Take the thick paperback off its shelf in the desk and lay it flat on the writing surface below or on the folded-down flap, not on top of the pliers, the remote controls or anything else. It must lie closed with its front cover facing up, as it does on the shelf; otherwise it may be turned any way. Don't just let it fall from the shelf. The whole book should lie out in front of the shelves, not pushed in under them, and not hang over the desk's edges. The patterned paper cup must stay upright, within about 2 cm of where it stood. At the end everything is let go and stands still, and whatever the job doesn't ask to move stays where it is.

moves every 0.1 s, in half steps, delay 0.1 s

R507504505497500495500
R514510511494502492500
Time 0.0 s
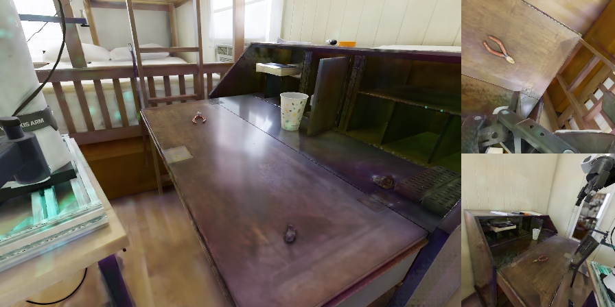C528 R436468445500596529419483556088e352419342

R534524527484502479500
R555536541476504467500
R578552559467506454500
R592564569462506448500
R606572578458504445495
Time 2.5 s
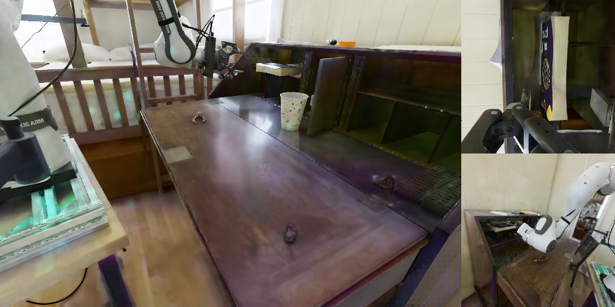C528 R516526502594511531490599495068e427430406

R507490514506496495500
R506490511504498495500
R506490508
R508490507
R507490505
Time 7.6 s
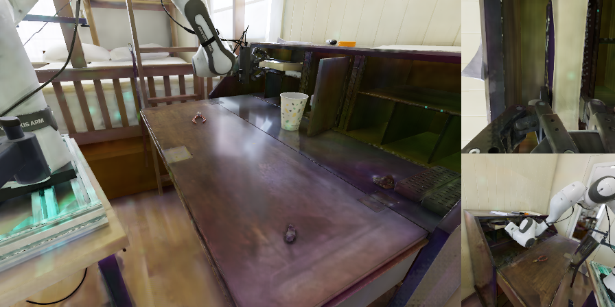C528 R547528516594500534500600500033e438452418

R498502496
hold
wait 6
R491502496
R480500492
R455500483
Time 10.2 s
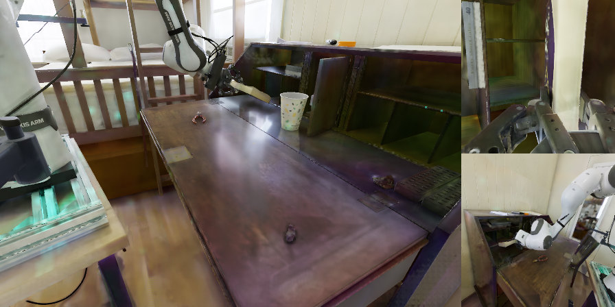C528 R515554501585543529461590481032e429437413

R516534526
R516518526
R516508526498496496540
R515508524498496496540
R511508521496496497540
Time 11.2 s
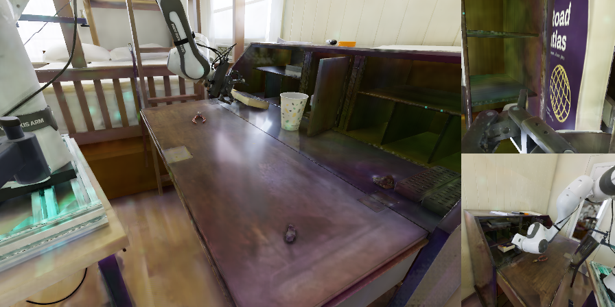C528 R517559505585544529461590479076e433443416

R498496496
R500496496
R500496496
R500496496
R499496494
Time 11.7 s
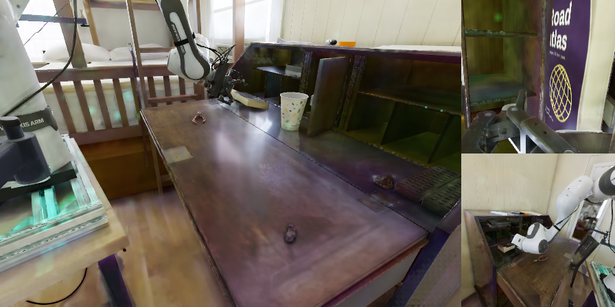C528 R517559505585544529461590479076e433443416

R497496495
R497498495
R497498495
R497498495
R497498495
R498498496
R498496496
R499496498
R499496498
R499496498
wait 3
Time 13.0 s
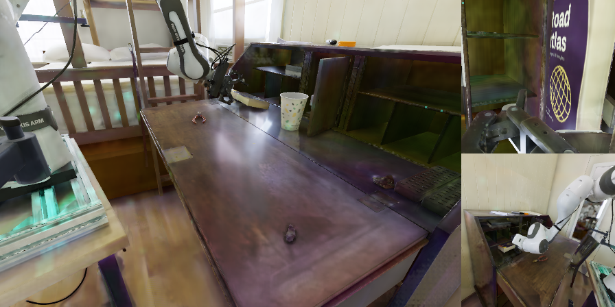C528 R517558504585543529461590479076e432442415

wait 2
R493502499
R487502496
R469500489
R453496484
R433482476
R420470472
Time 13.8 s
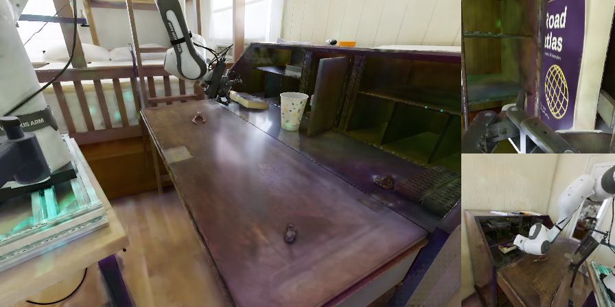C528 R512559502585544529461589478076e431439414

R430466473
R436442472
R442424471
R455420474
R465424480
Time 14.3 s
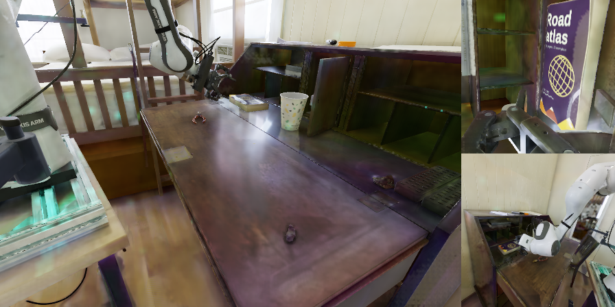C528 R501549499585543530462590479076e424431411

R475452486
R482478491
R487500496498502505500
R491510500497502506500
R493510504497500506500
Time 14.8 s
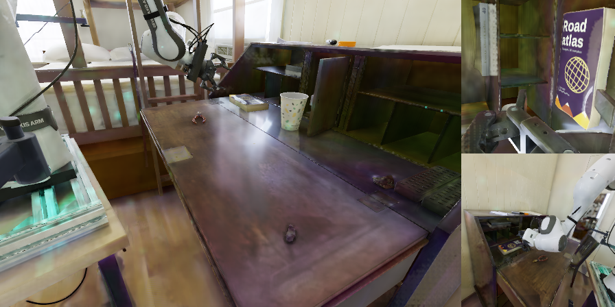C528 R499542496586541530463591480076e418425407

R494508505498500505500
R495506507
R499504507
R501502506
R505500504
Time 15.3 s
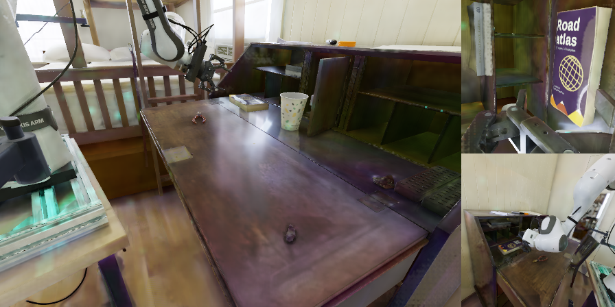C528 R498543496585543529461590479076e418425407

R506500503
R505500502
R503502501
hold
hold
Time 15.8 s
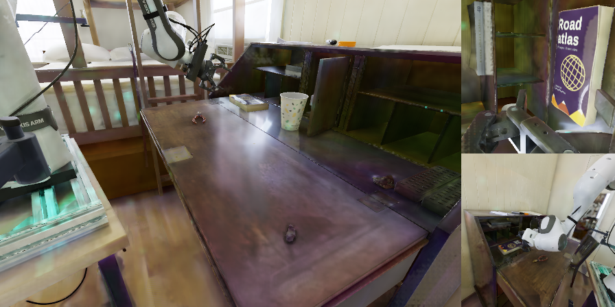C528 R498543497585543529461590479076e418425407

hold
hold
hold
hold
hold
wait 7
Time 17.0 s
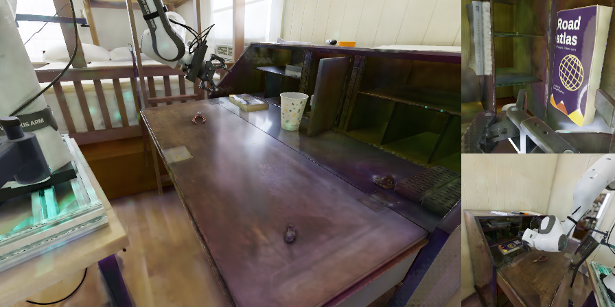C528 R498543497585544529461590479076e418425408

hold
hold
hold
hold
hold
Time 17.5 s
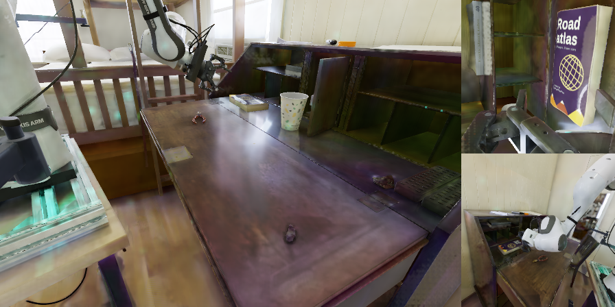C528 R498543497585544529461590479076e418425408

done
